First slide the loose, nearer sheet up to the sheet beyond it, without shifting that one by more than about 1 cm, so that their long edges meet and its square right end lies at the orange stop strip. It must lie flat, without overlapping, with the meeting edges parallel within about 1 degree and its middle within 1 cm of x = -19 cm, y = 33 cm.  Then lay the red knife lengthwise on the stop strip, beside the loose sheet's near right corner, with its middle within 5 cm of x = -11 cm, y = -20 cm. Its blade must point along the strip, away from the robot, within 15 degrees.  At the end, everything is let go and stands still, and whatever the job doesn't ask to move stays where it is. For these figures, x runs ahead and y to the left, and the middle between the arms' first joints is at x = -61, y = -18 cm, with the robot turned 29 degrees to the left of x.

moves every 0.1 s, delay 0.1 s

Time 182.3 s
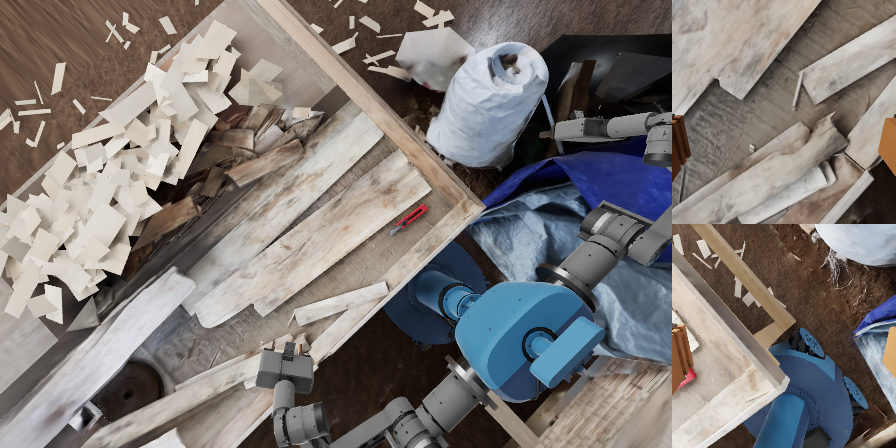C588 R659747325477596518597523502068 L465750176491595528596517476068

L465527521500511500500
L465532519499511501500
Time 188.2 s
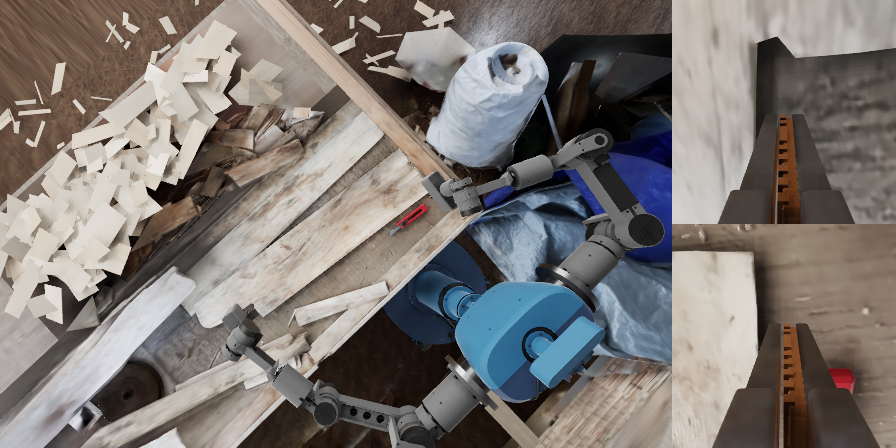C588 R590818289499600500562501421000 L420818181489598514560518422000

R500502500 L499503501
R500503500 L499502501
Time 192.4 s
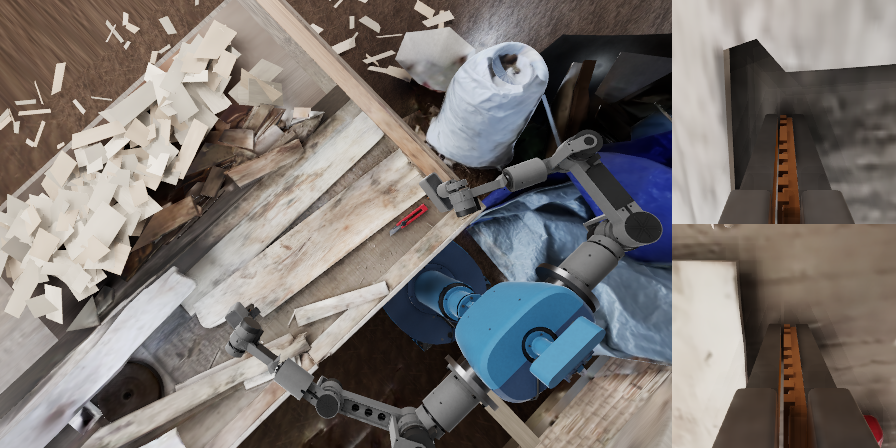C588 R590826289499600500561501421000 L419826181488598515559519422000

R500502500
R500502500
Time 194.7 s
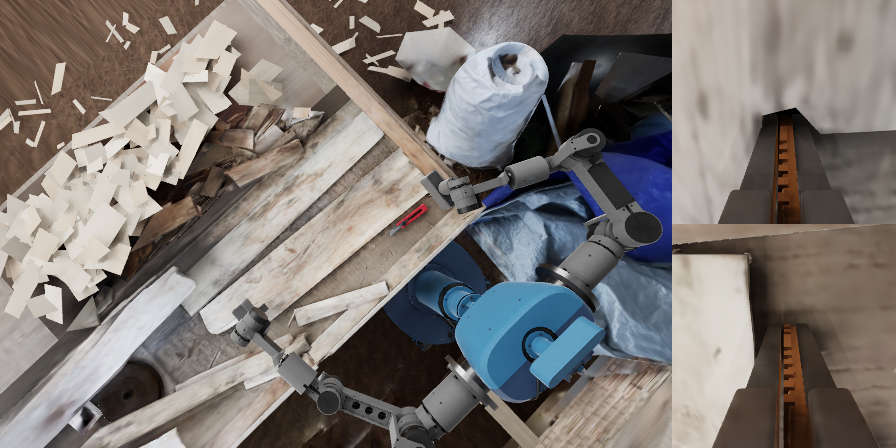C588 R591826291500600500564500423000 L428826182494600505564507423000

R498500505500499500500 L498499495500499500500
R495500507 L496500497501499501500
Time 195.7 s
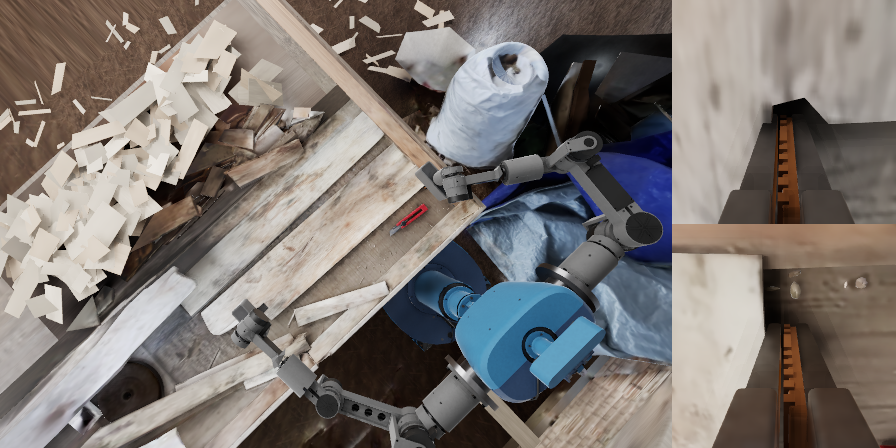C588 R587826299500600499567500426000 L427826182494600507567509426000

R496500505500499500500 L500500502
R495500507 L500500502501499500500
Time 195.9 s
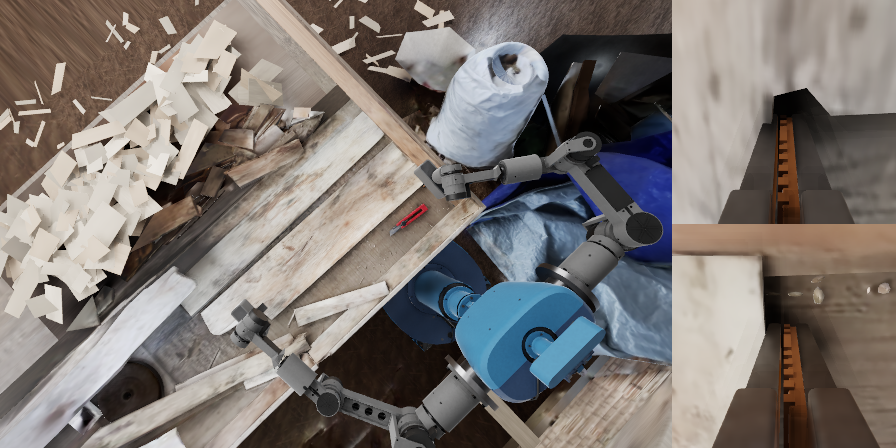C588 R586826301500600500568500426000 L427826182493600507567509427000

R495500507500499500500 L500500502
R497500504
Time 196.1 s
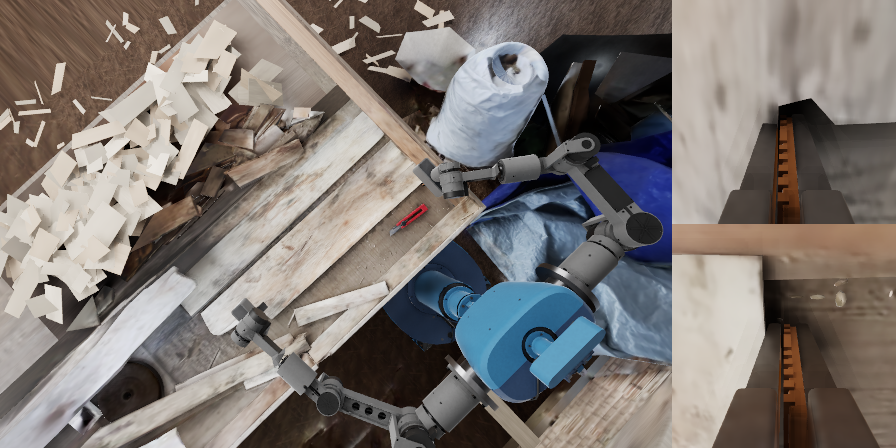C588 R585826303500600500568500427000 L428826183493600507567510427000

R497500503 L499500501500499501500
R497500504
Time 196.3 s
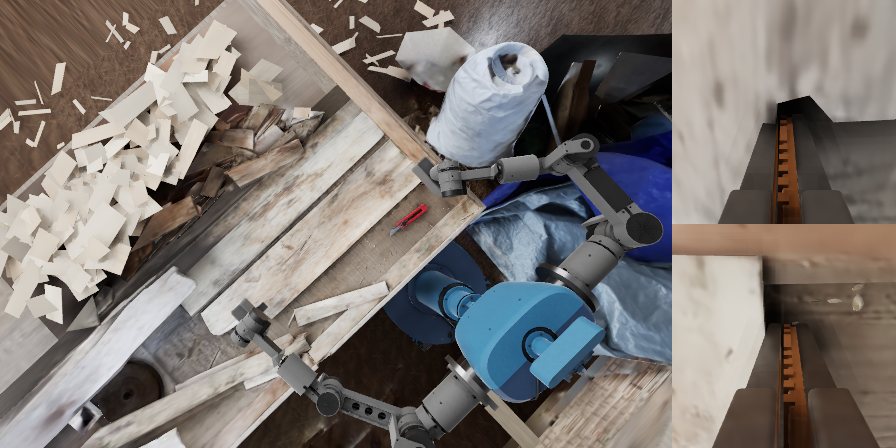C588 R584826303500600500568500427000 L427826184493599508568510427000

R497499504500499500500 L500500501
R497500504 L500499501
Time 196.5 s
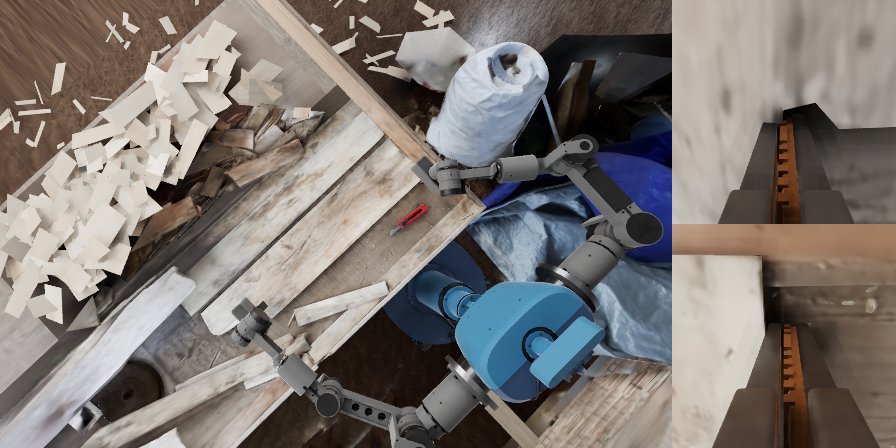C588 R583826304500600500569500428000 L427826184493599508568511427000

R497500504 L499499501
R497500503 L499500502501499501500
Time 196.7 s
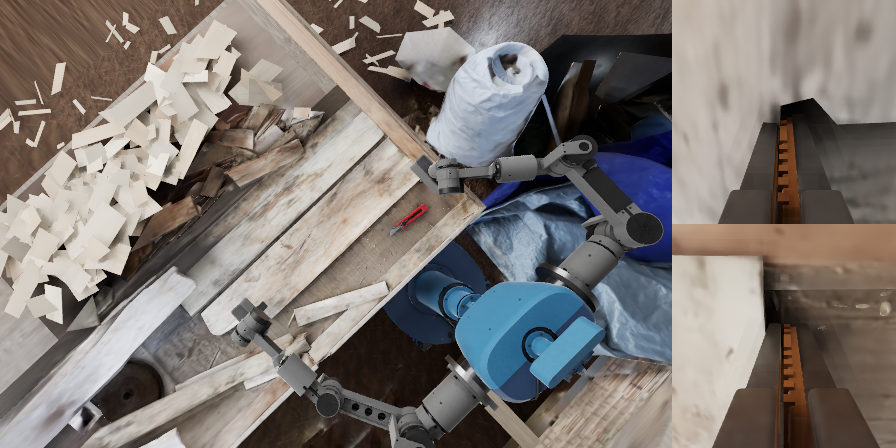C588 R583826305500600500569500428000 L427826184493599508568511428000

R497500503 L499500503
R498500503 L498500502
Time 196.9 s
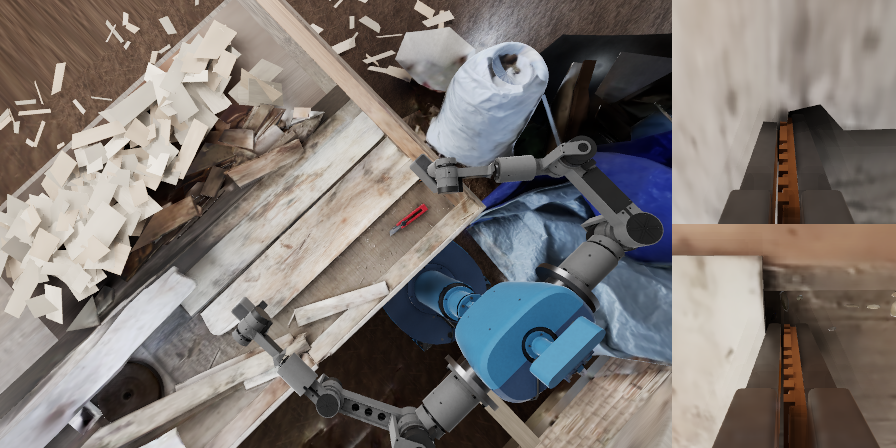C588 R582826306500600500569500428000 L426826184491599508569512429000

R498500502 L498500503501500501500
R498500502 L499500503
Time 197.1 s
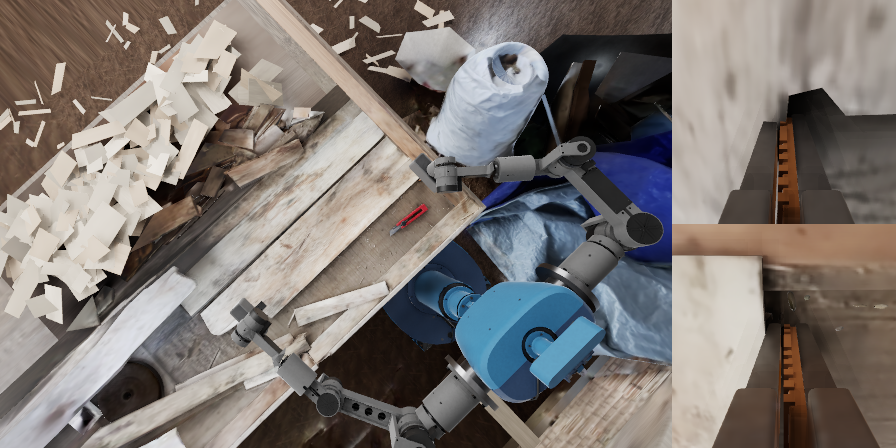C588 R582826306500600499569499428000 L426826185491599509569512429000

R498500502 L499500502
R499500502 L499500502
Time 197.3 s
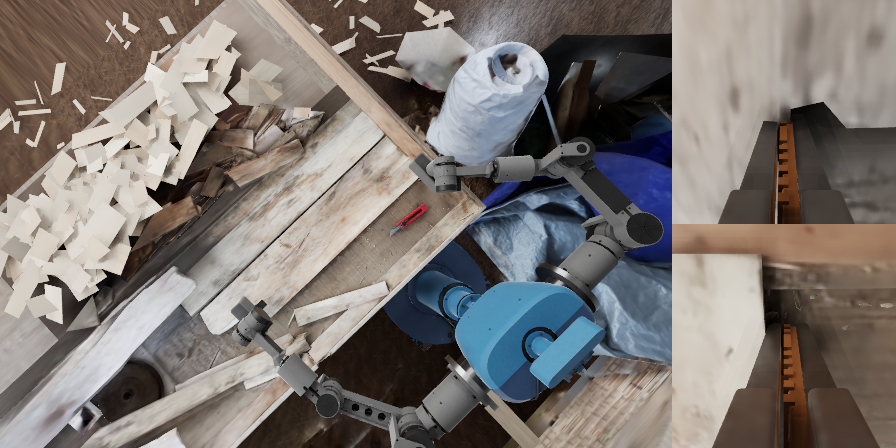C588 R582826306500600499569499428000 L426826185490599509569513429000

R499500502 L499500503
R498500501 L500500503501500501500
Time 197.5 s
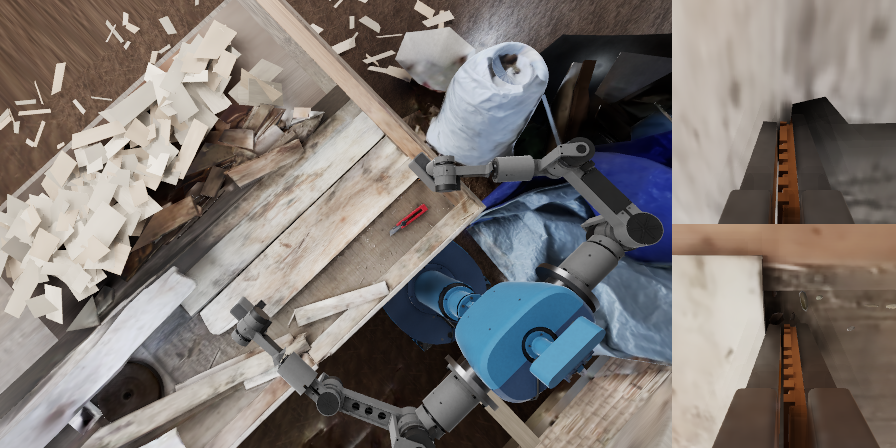C588 R581826307500600499569499428000 L425826185491599509569513429000

L500499501
R499500501 L499499500
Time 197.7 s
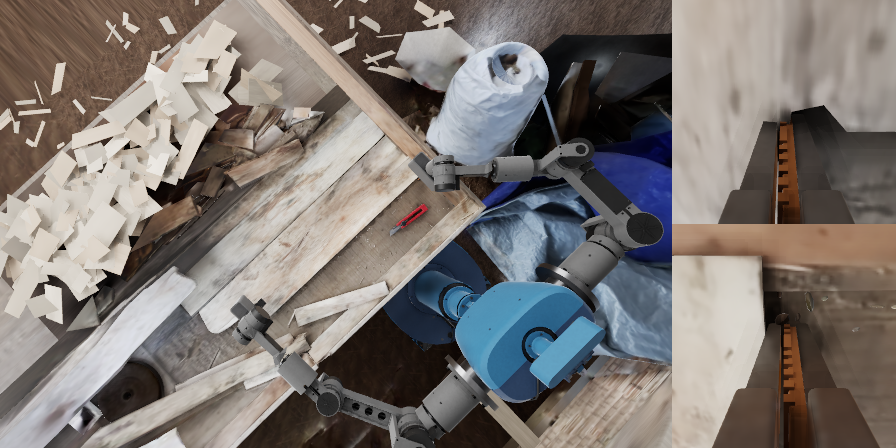C588 R581826307500600499569499428000 L425826186489599510569515429000

R499500502 L499500502
R498499502 L499500503501500500500
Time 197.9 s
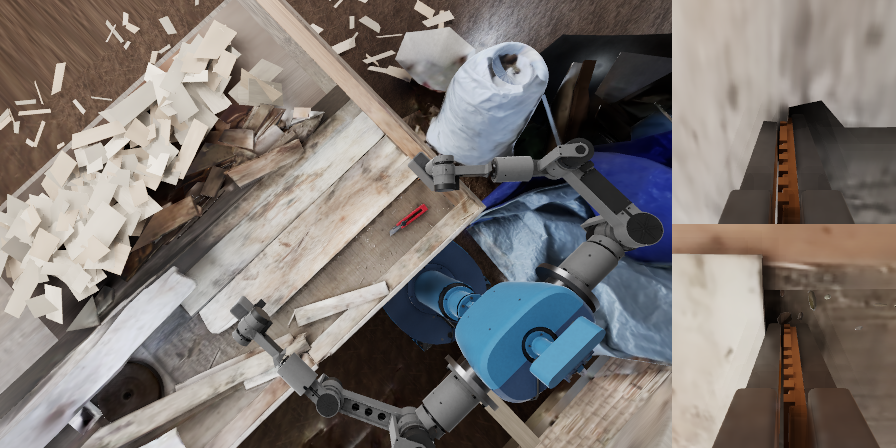C588 R581826307500600499569499428000 L425826186489599510569515429000

R498499502 L499500502
R498500502 L499500502501500501500
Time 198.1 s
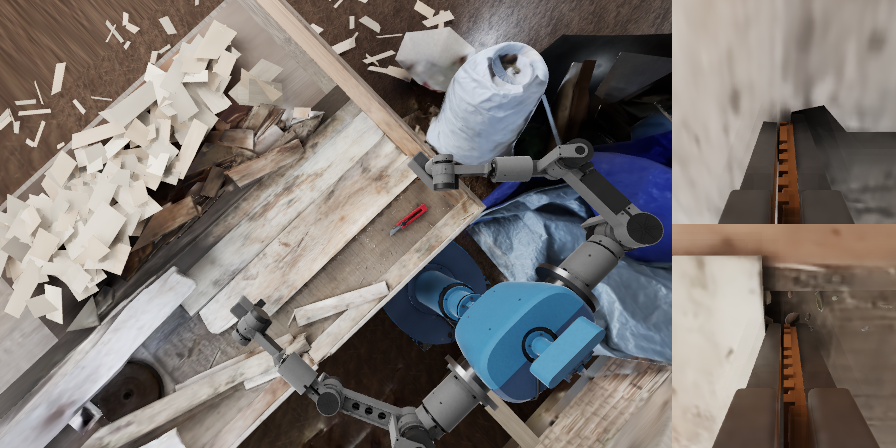C588 R581826308500600499569499428000 L425826187490599511569515429000

L499500502
hold
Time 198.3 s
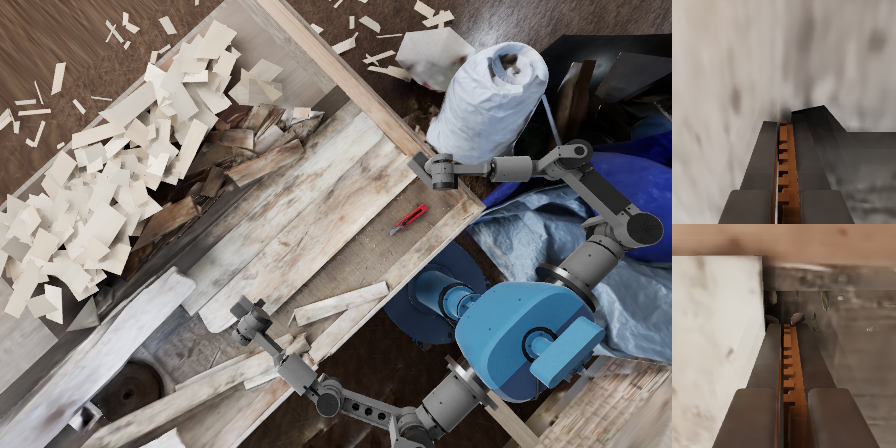C588 R580826308500600499569499428000 L425826187489599511569516429000

hold
hold
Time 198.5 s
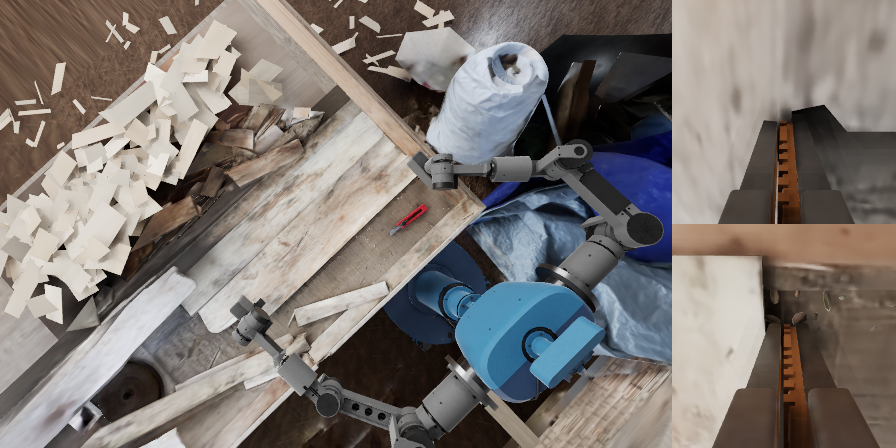C588 R580826308500600499569499428000 L425826187489599511569516429000

hold
R502498498 L496499496
R503496496 L492499492
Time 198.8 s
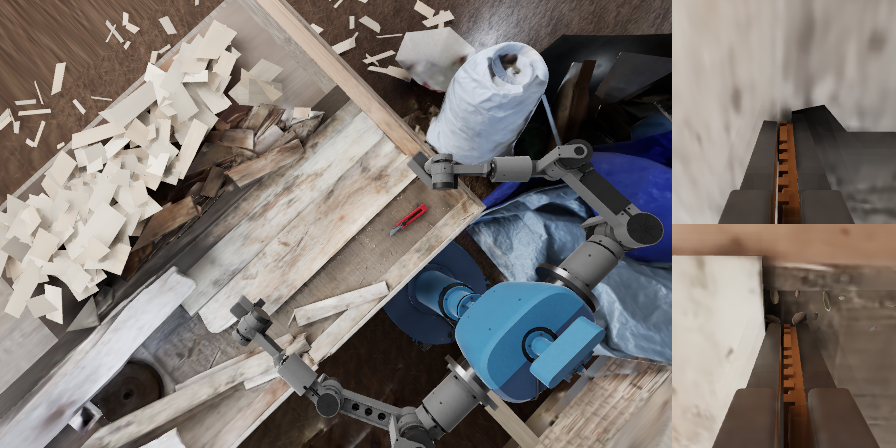C588 R580826308500600500570500428000 L424826186489599511569516429000

R502497499 L495499495
R502492498500499500540 L499490496
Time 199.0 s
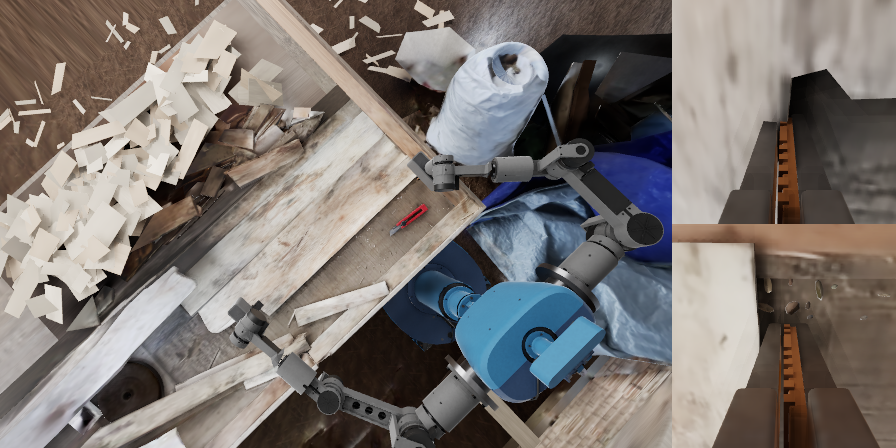C588 R580825307500600500570500428000 L423826185489599511569516429000

R502484495500499500540 L499481494
R500478492500500500534 L503470490500500500540
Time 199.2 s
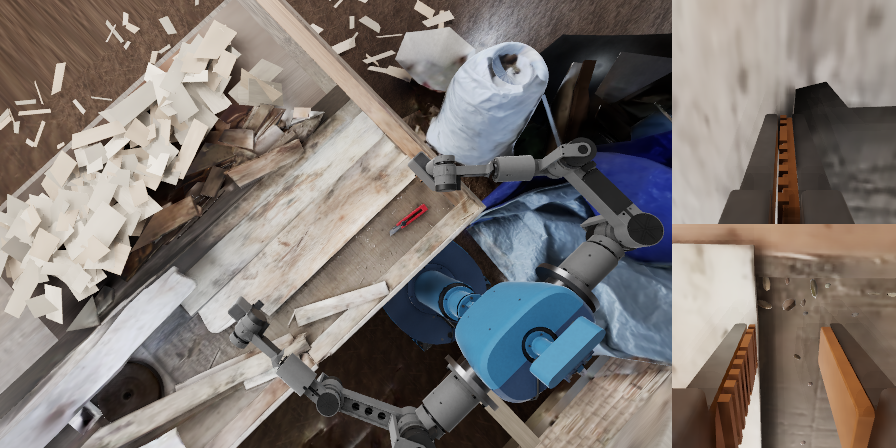C588 R580823307500600500570500429031 L423823186489599512568516429000

R498476490500500500516 L509462488500500500540
R497475489 L512460484500501500540
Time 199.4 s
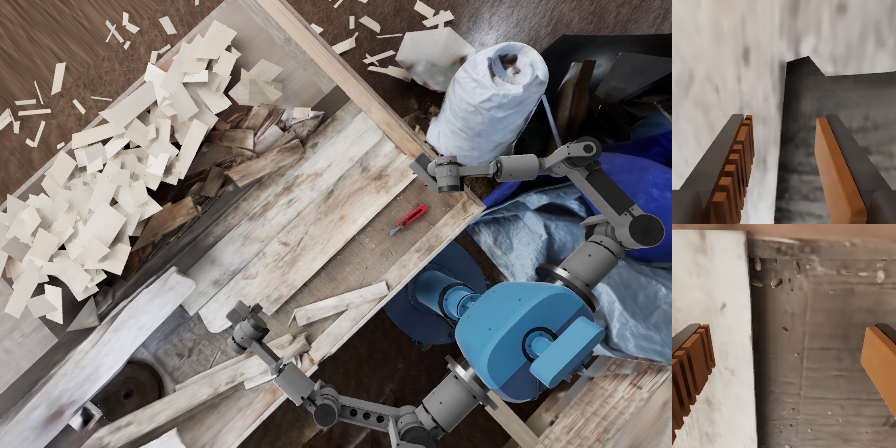C588 R580816304500600500570500429056 L425814183489599512568516429040

R497475488 L514460483500500500528
R498485493 L507477489500500501510
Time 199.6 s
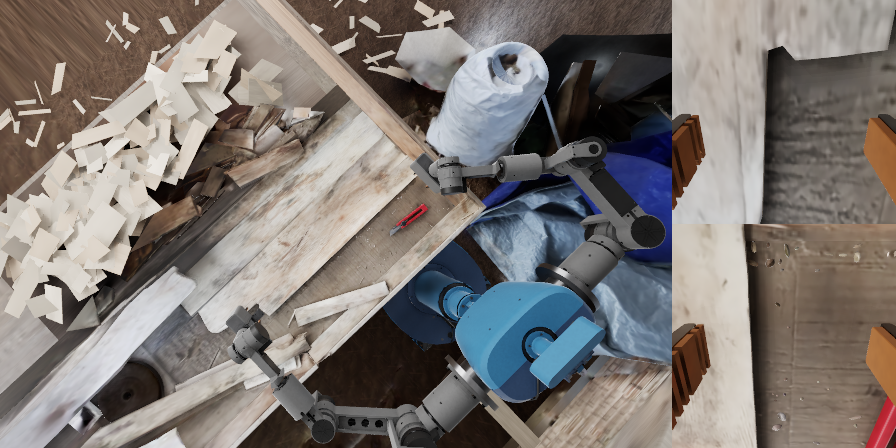C588 R580812303500600500570500428056 L428807180490599512568516429062

R499496498 L501495496
hold
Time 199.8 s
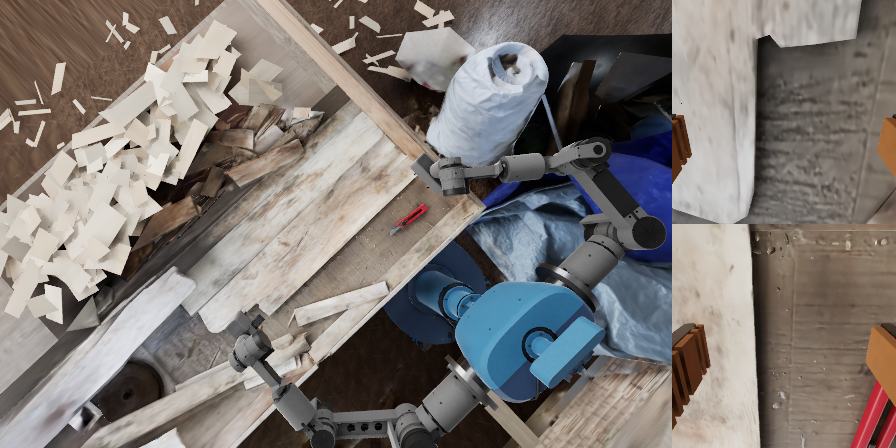C588 R579809302499600501570501429056 L429803178489599512568516429068

hold
hold
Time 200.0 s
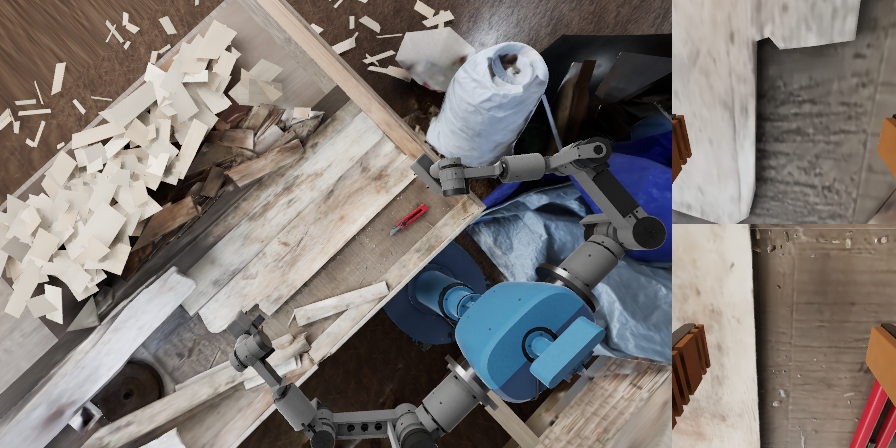C588 R579809302499600501570501429056 L429803178489599512568516428068

hold
R498504491500501500500
R491512469501504499500
R484519444501506499500
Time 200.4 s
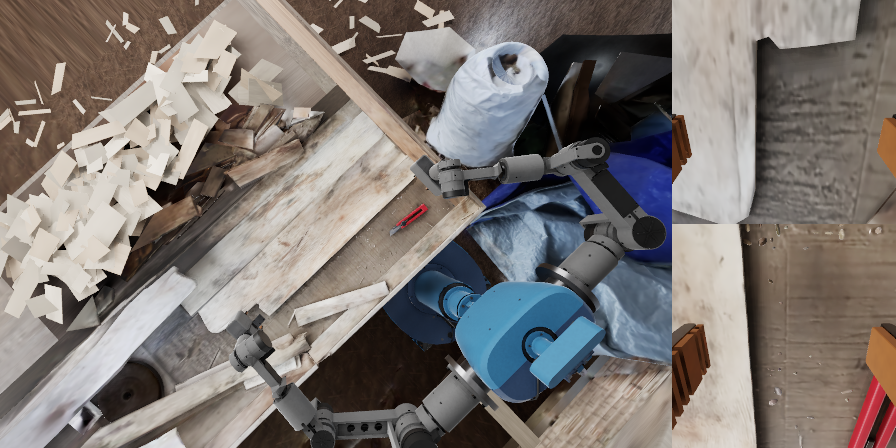C588 R578811297500600502567501426056 L429803178489599512568516428068

R482520428500506500500
R486516431499504501500
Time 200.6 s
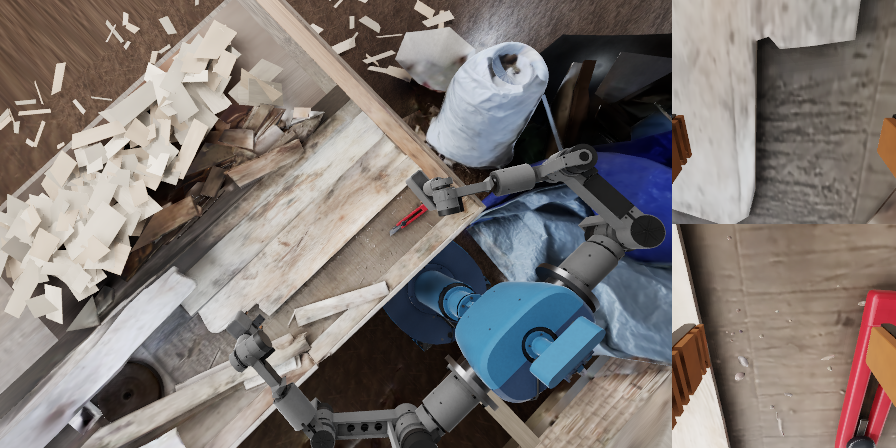C588 R575815286500600501563501423056 L429803178489599512568516428068

R493510454499502501500
R498504481
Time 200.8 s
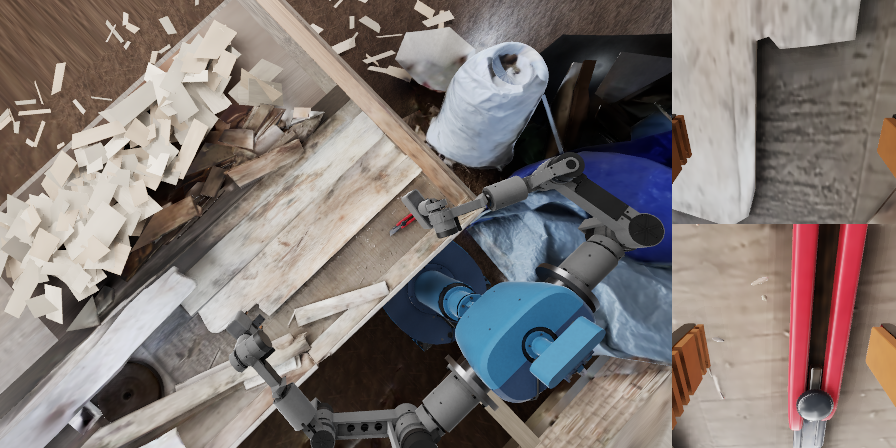C588 R572818272500600500562501421056 L429803178489599512568516428068

R499501496
hold
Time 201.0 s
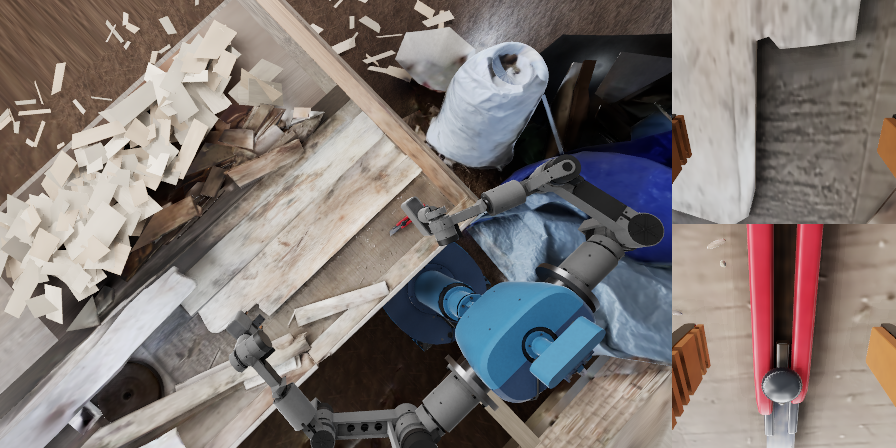C588 R572818268499600500562501421056 L429803178489599512568516428068

hold
hold
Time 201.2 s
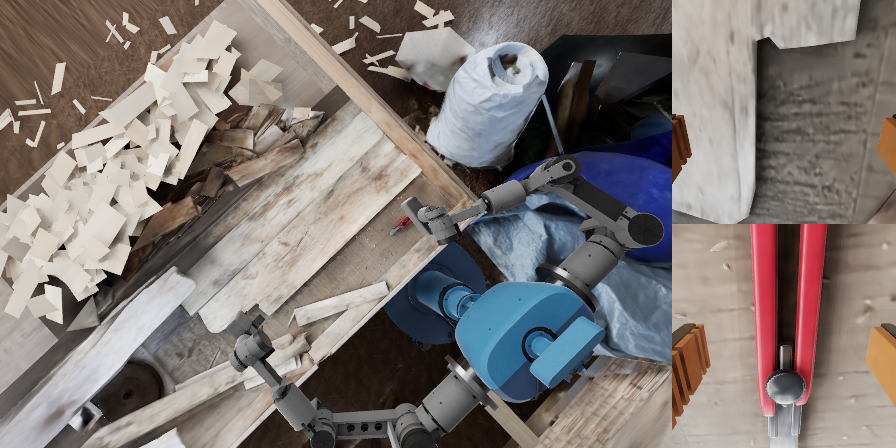C588 R572818268499600500562501421056 L429803178489599512568516428068

hold
R499503500
R498507499
R498509498500501500500
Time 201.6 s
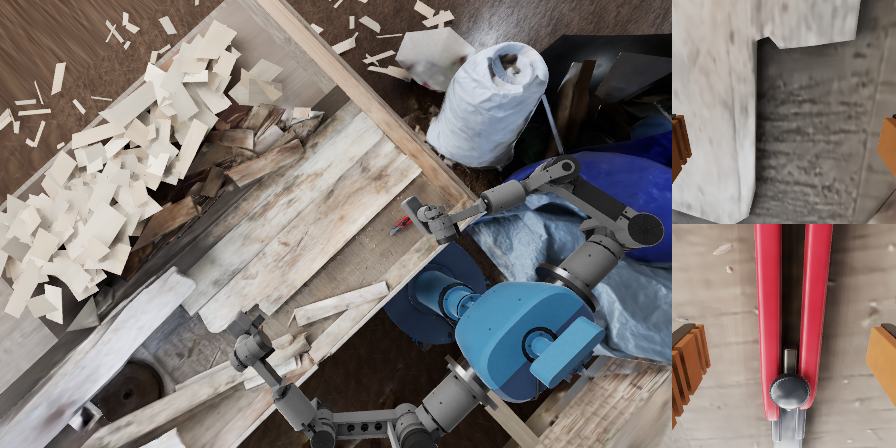C588 R572820269499600500561501421056 L429803178489599512568516428068

R498510498
R499509499
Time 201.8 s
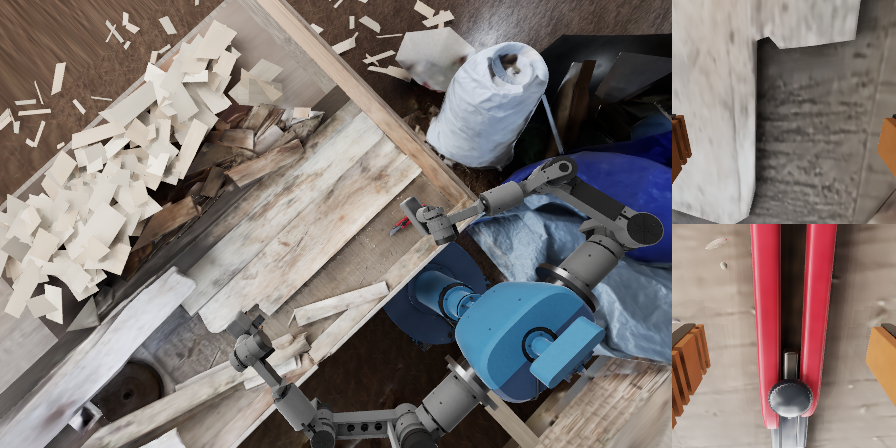C588 R571821269499600500561501420056 L429803178489599512568516429068

R500508499
R500507500
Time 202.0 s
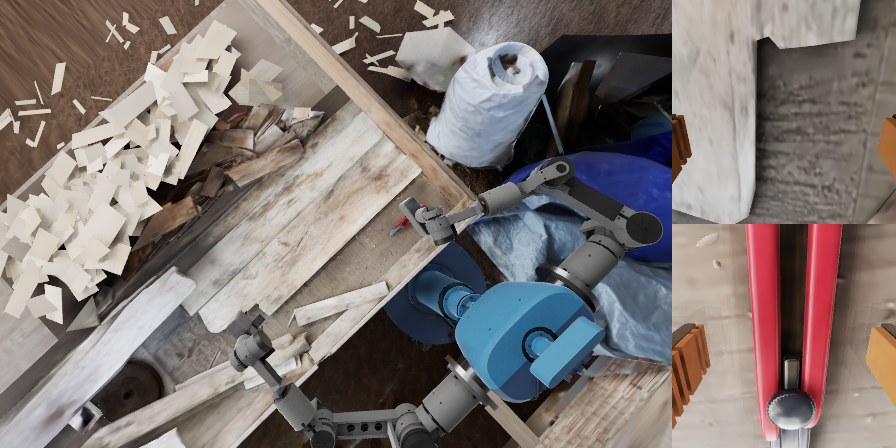C588 R571824268499600500560501420056 L429803178489599512568516429068

R500506500
R500503500500500500460
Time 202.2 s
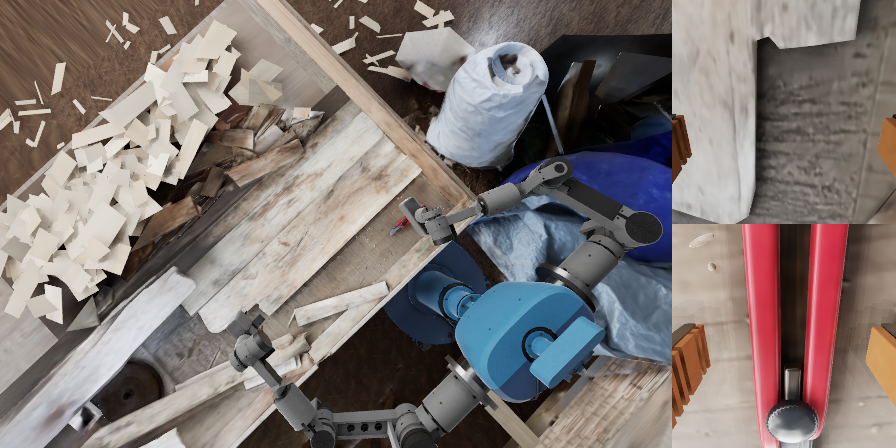C588 R571825268499600500560501420056 L429803178489599512568516429068

R500500500500500500460
R500500500500500500484
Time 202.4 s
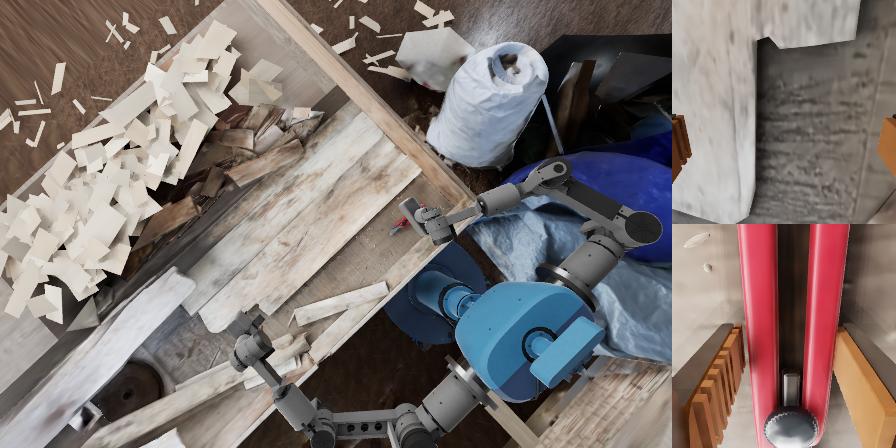C588 R571825268499600500560501420029 L429803178489599512568516429068

R500500500500500500487
R500500500500500500487
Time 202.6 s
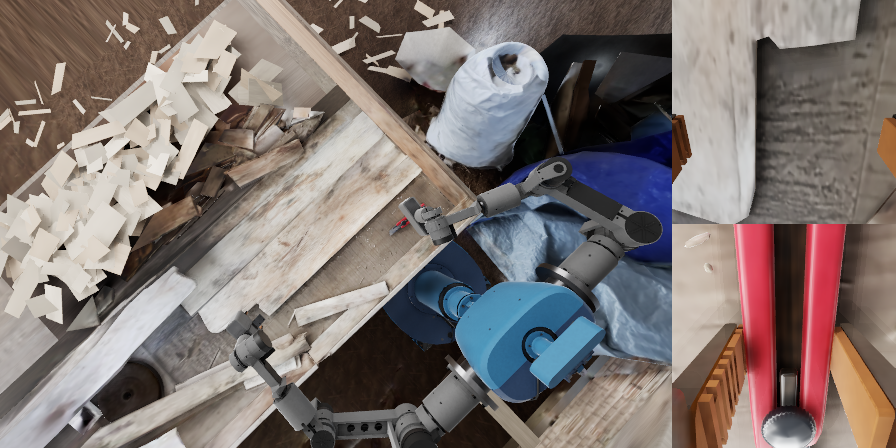C588 R571825268499600500560501420028 L429803178489599512568516429068

R500500500500500500487
R500493499
R500486500
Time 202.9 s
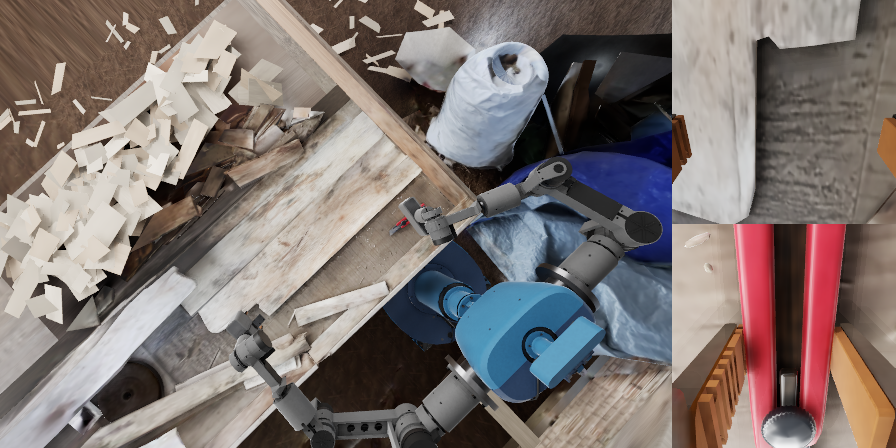C588 R571825268499600500560500420028 L429803178489599512568516429068

R505477509
R511470517
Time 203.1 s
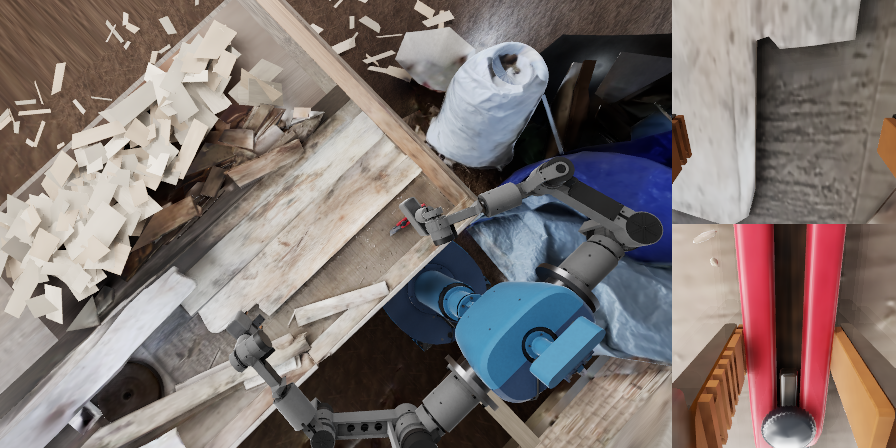C588 R572820268500600499561500421028 L429803178489599512568516429068

R507482513
R501496504
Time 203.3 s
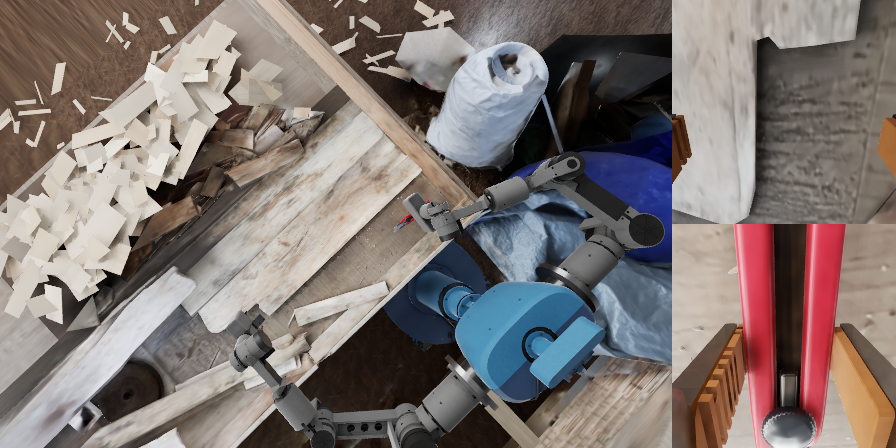C588 R573816272499600500561501421028 L429803178489599512568516429068

hold
hold
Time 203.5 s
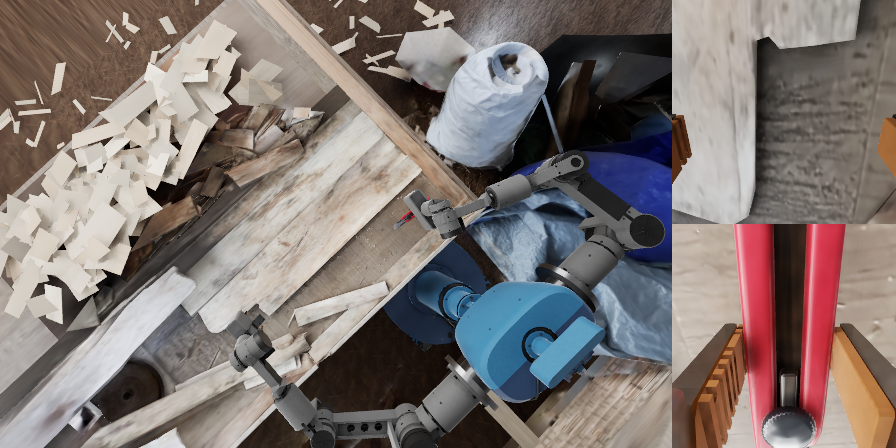C588 R573815273499600501560501420028 L429803178489599512568516429068

hold
R501500501500502500490
R502500505500505500490
R504501510500510500490
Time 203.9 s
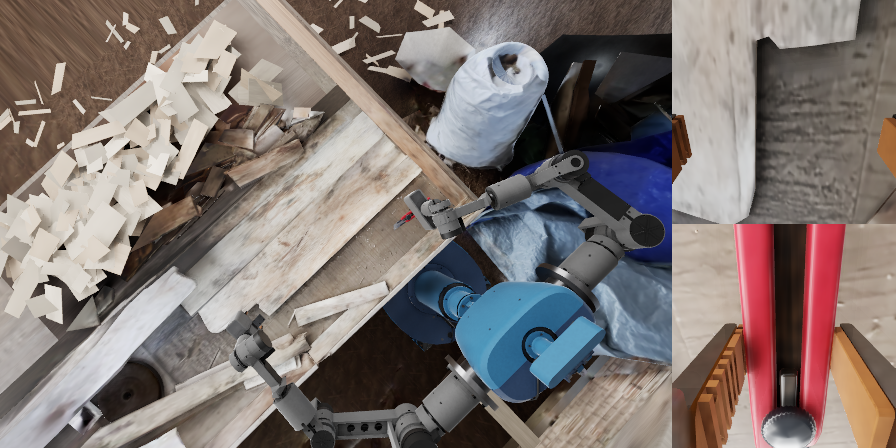C588 R574815273499600501559501419028 L429803178489599512568516429068

R507502515500516500490
R510503519500519500490
